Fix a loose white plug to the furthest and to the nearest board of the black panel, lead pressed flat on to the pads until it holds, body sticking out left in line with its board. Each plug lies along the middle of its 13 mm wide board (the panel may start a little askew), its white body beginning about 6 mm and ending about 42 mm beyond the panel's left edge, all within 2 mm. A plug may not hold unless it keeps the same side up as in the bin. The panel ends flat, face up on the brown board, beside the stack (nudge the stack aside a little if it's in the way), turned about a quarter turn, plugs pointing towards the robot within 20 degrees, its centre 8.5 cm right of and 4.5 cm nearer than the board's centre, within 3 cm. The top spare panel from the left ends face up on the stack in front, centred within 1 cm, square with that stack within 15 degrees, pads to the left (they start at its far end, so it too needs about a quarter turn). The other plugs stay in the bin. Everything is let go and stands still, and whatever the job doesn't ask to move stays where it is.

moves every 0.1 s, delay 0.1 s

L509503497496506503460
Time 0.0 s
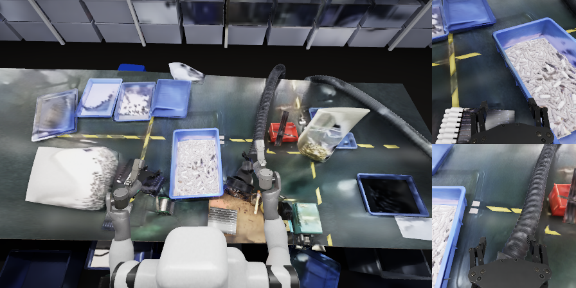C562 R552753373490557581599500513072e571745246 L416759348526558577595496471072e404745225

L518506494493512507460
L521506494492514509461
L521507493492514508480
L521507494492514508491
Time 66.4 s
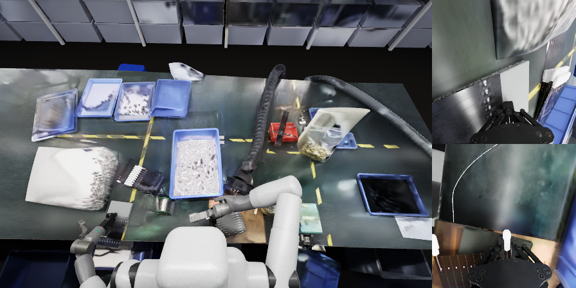C562 R496801287475597497466494594010e571683296 L358803295510573568510431572000e401731191

R522500481500485500490 L499485486503497501500
R519500483499487500490 L498482473508494501500
R517500487499489500490 L498487467507494501500
R517499488500489500490e518502493 L501491466507494501500
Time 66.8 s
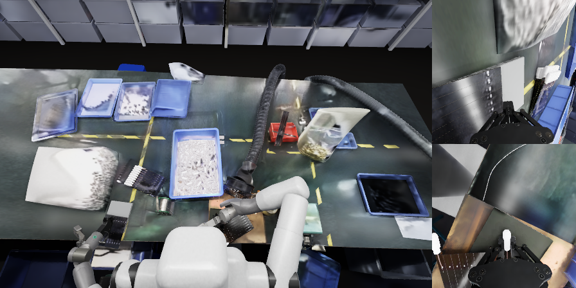C562 R504802280476597492448494585010e576681295 L358797287505567574507426567000e407729185

R519499487500488500490e522506491 L505494465508494501500
R515499486499491501490 L506499464507494500500
R515500486500489500490 L505497465508494500500e524487480
R517500487500488499490 L505497464508493500500e523485480
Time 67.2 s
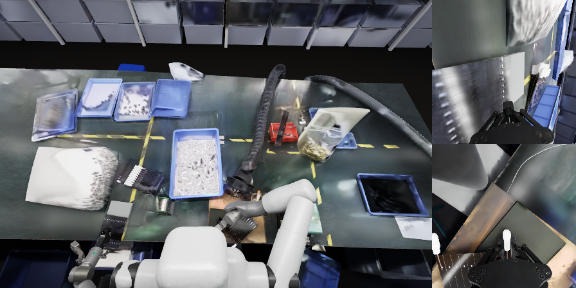C562 R510802275477597488434494575010e582681292 L359794275498556583503417556000e418727176

R516499489499489500490e517505491 L506501463506494500500
R516499489500488500490e522508489 L508501464507494500500
R515500487499489500490 L507499463508493500500
R513499487499489500490 L505499464507493500500e514484487
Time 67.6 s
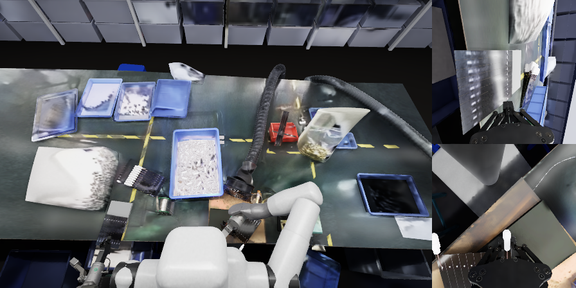C562 R516802269480597484421494561010e587681289 L362793261491545589498411545000e426722171

R517499488500488500490e515502491 L504503465508493501500e509486490
R520499486500486500490e519504488 L508510463509493500500
R513500488499491500490 L507511471506494499500
R514500488499490500490 L503521485506494500500
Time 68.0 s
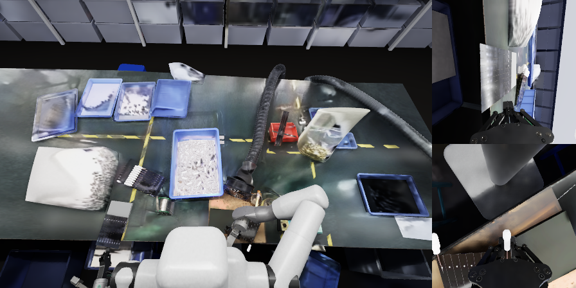C562 R523802265483597480412494547010e591681287 L363795248482534592495406534000e430721169

R519499486500486500490e515502490 L501530495509494501500
R516499490500490499490e518507487 L502528498506495499500e488515512
R514499488499490500490 L501512500502498499500e489502503
R517499486500485501490 L501503499
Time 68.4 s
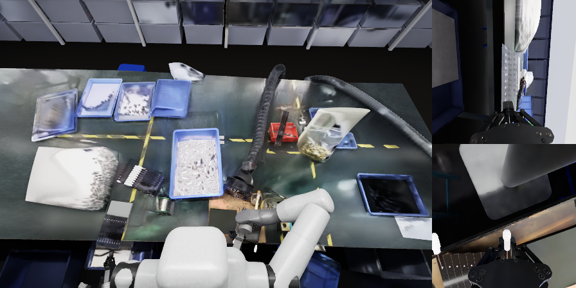C562 R529802260487597478405494529010e595682283 L363803247476526594494403525000e429725172

R514499489500490500490e514505488 L500501498
R512499491500492500490e518509485
R510499490499491501490
R511499490499492500490
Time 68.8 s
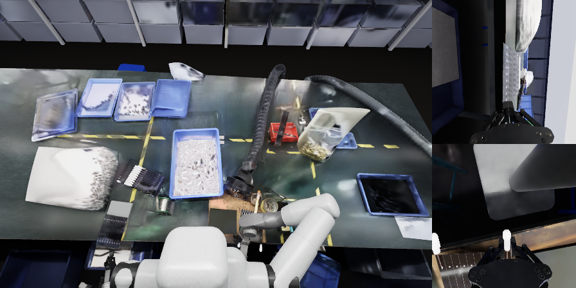C562 R535802255491597476401494513010e599683279 L363803247476526594494403525000e427724172

R509500493500494500490e513507487 Le493494496
R505503497501497499490e513515486 Le492493496
R499506498502500498490 L502501500
R498506500503501498490
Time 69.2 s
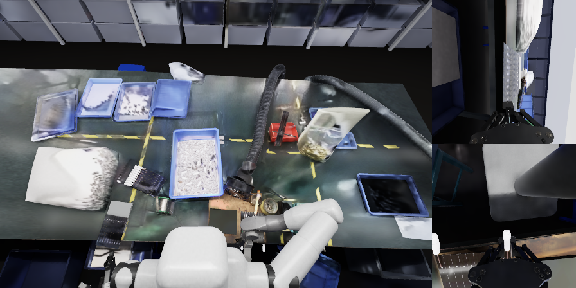C562 R538803253494597477400496507010e602686276 L364804247477527594494404526000e426723171

R499506500503500498490e504516493
R499507500503500498490e506519489
R498507499502501498490
R499504500 Le492494497
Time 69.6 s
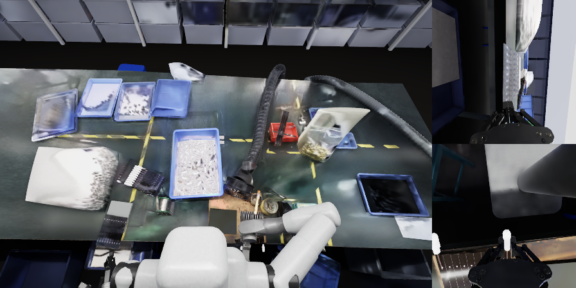C562 R538806253498598481400499507010e603691274 L363803247476526594494403525000e426723171

Re504508493 Le493494497
Re506506492 L503501499
hold
hold
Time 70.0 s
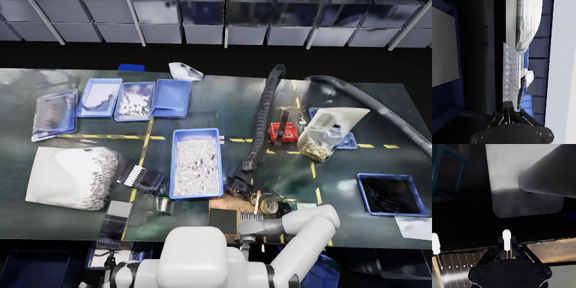C562 R537806253498598481400499507010e603694273 L364803247477526594494403526000e424722171

hold
hold
hold
hold
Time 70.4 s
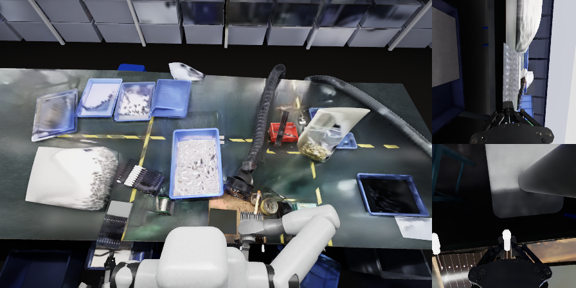C562 R537806253498598481400499507010e603694273 L364803247476526594494404526000e424722171

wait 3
R500500500500500500516 L498504499500498500530
R500500500500500500516 L497508497500496500530
R500497500500500500513 L497508504500497500523
R500494500e509505488 L497506510500499499506
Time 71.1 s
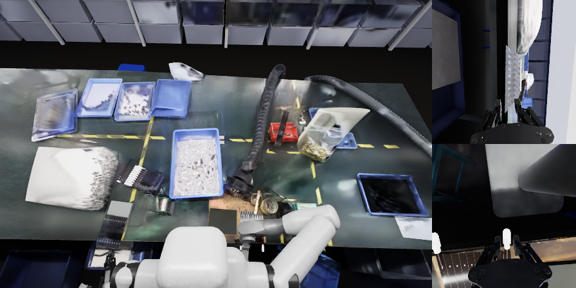C562 R538806254498598481400500507024e604693272 L362805247473526593494404526029e424723172

R499484500e513501484 L497504514
R498478498 L496504513
R498484499 L497503509
R498486501 L498502507
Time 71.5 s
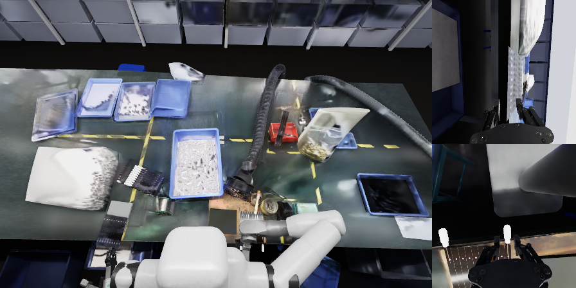C562 R538800253498598481400500507024e607693268 L361806251474526593493403525029e423725173

R499484500 L498503506e494499501
R498485501 L498502506e493499501
R499488501 L500503505
R499490501 L500503502
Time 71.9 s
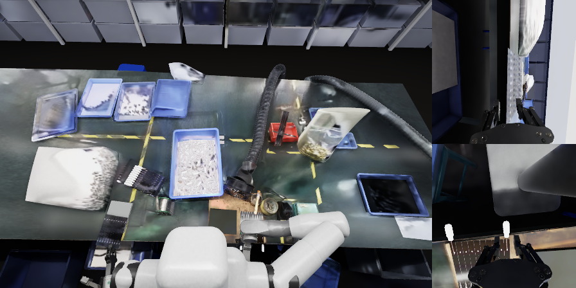C562 R538794253498598481400500507024e609690267 L361807253474526593493403525029e422725174

R499493500 L499502502
R499497500 L499502504
L498503506
L498503508
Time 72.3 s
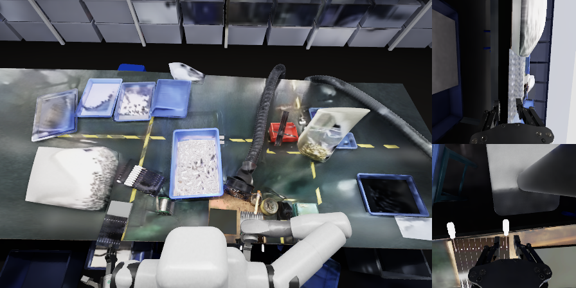C562 R538793253498598481400499507024e609689266 L360807255474526593493404525029e421726174

L498502508
L499502505
L499501502
hold
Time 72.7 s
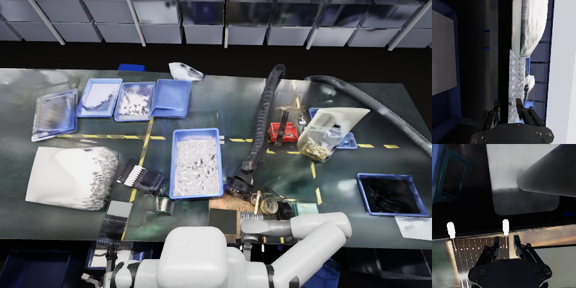C562 R538793253498598481400499507024e609689266 L360808257473526593493404525029e421726175

hold
hold
R500500500500500500515 L500501501500500500471
R500500500500500500515 L500500501500500500471
R500500500500500500509 L500500500500500500482
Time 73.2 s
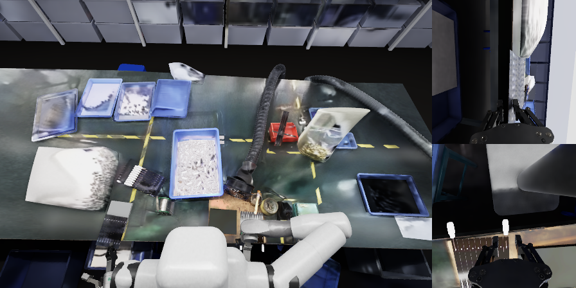C562 R538793253498598481400499507037e609689266 L360807257473525593493403524011e421727175

L501503499499500500490
L501502499499500500490
L501502499499500500490
L501502499
L501503499
L501503499
L501502499
L501502499
L502488496
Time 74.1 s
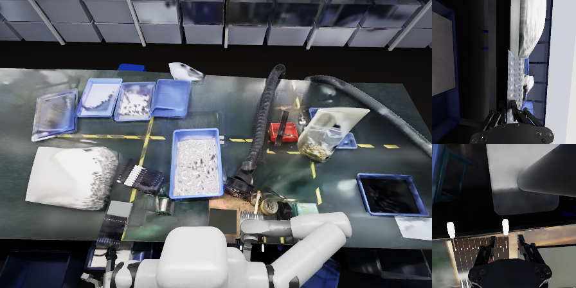C562 R538793253498598481400499507038e609689266 L359807257473525593493403524011e422725174

L503474493
L503466491500500500491
L503466489499500500494
L511470497500507504500
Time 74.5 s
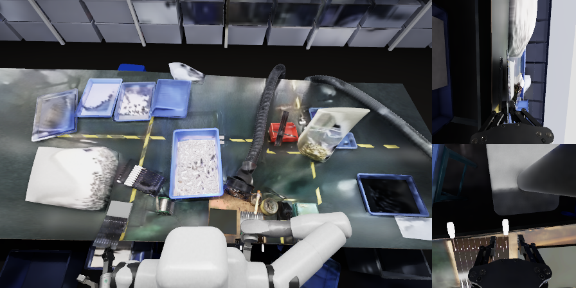C562 R538793253498598481400499507038e609689266 L360795255473526593493403525003e423719169

L520474504502515507500
L522474510503517508500
L523475511503517508500
L523475511503518507499e481483496
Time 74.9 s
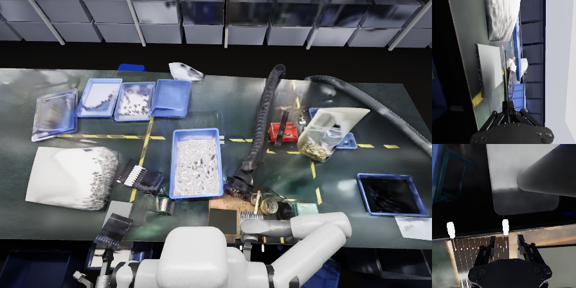C562 R538793253498598481400499507038e609689266 L370785258493521598509403521002e420712166

L522475510503518507499e481484497
L523476510503518508499
L523475510503517508499
L522474511503517508499
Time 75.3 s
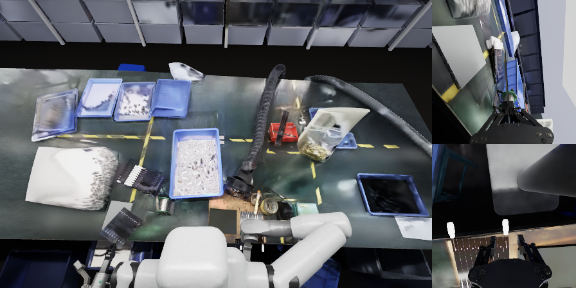C562 R538793253498598481400499507038e609689266 L380776262517517597524404513002e413707166

L522475511503517508499
L523477510504518508499
L524478510504518508499e490495503
L524480510503518508499e492497503
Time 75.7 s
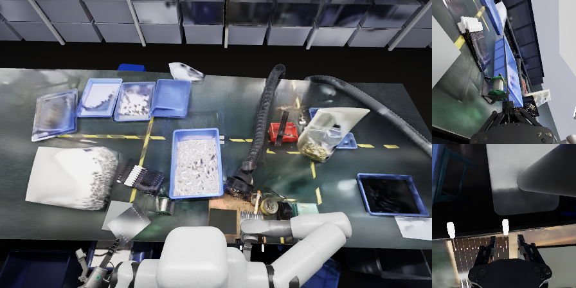C562 R538793253498598481400499507038e609689266 L389768265537516592535406502002e408702166

L524479511504517507499
R505494513497506499500 L522482510504515507499
R511489525495511498500 L521486508503514506499
R513490533497511498500 L517489506502512505499
